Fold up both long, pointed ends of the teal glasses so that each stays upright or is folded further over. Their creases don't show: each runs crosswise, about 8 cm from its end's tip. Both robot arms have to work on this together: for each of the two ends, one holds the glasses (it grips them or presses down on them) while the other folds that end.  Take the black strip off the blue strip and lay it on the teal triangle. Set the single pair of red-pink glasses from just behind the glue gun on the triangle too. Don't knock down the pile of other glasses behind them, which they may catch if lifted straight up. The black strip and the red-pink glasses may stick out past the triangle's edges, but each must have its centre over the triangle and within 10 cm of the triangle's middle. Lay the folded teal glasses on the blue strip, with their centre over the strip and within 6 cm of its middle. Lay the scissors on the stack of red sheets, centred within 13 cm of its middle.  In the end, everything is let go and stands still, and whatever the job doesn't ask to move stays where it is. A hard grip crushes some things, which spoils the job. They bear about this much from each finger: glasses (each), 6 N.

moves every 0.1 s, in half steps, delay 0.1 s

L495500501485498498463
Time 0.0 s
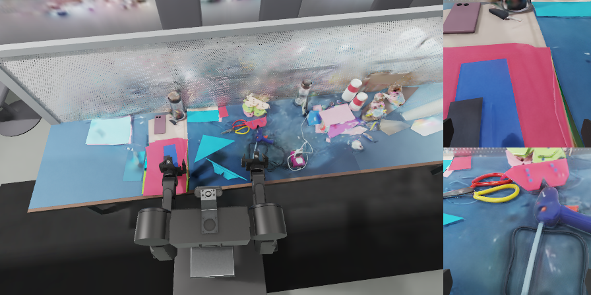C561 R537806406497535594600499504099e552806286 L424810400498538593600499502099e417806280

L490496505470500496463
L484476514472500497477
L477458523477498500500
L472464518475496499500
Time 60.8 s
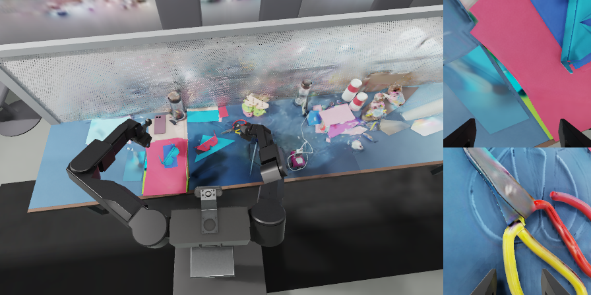C561 R522823453456578545536470588033e563764363 L386783409500600501589500454064e362703341

hold
hold
R498500499501500498485
R494500499500500500485
R494504499502500501492
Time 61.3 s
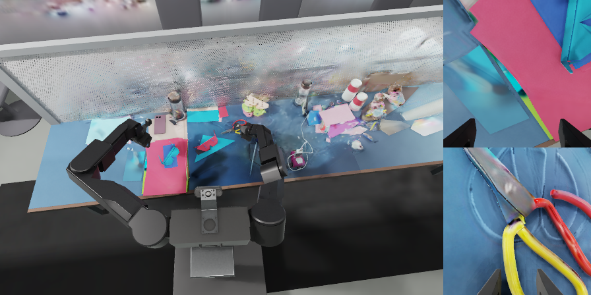C561 R522823453457578545536469588021e563764363 L386783409500600501589500454064e362703341

R494506499
R495508497
R495510497
R496510495498500499484
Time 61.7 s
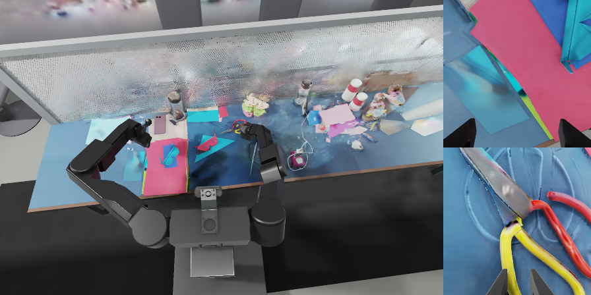C561 R522823454457577546537468587017e563764363 L386783409500600501589500454064e362703341

R497510493497500501484
R499508495497500501495
R500508496
R499510495
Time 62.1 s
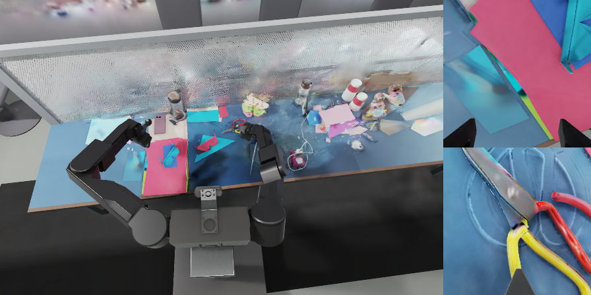C561 R521823454457578546536468588000e563764363 L386783409500600501589500454064e362703341

R499510495
R499508495
R500506496
R499498497
R499492497
R501472498
R500452500
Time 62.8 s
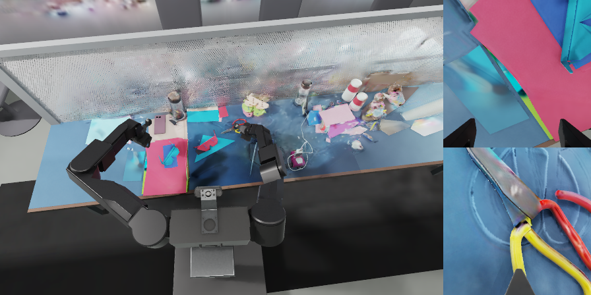C561 R521823453458580544536470588000e563764363 L386783409500600501589500454064e362703341

R500416507507500504500
R502394508507500504500
R512382512510502504500
R515380514510502504500
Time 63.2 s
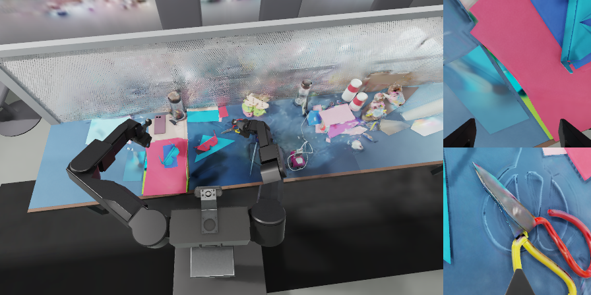C561 R518811451457580541535472590000e564765362 L386783409500600501589500454064e362703341

R514414516510502504500
R513450517511502502500
R514470511509502501500
R514476508507502500500
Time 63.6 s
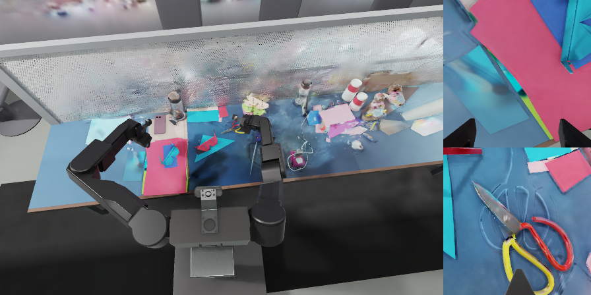C561 R518801452456579542535471589000e564765362 L386783409500600501589500454064e362703341

R515480509504502500500
R516482508
R516484508
R510486506
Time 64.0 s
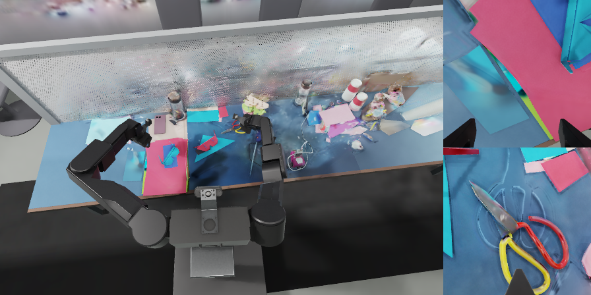C561 R520800452457579544536471589000e565765362 L386783409500600501589500454064e362703341

R501488505
R498492503
R499496502
hold
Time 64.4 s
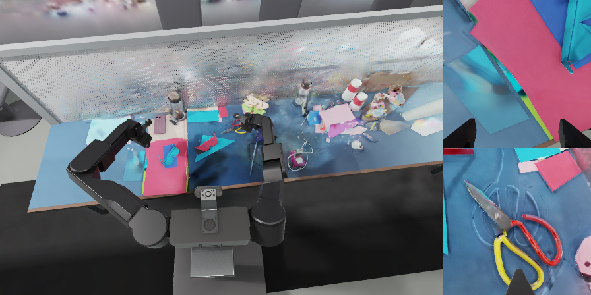C561 R520798453457578545536470588000e565764362 L386783409500600501589500454064e362703341

hold
R503522495495512504534
R509546494489522507534
R502568482484524511526
R496590472479524511506
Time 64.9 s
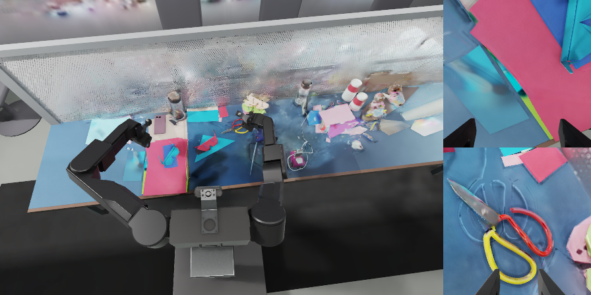C561 R524799455461578549546471584031e565766361 L386783409500600501589500454064e362703341

R492594471479524511500
R495586474479524511500
R492562479486514508500
R481552489492504505500
